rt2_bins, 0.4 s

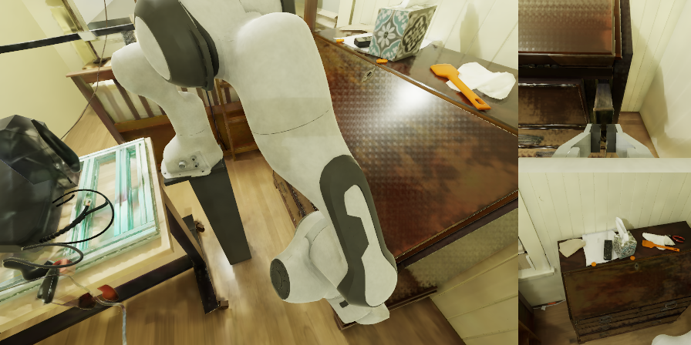R 338 -511 -50, 82 -2 -57, -2 -100 1, 6. Camera 69 -627 528, 14 68 -72, 95 -29 -9

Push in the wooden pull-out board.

0 135 128 128 128 128 128 233
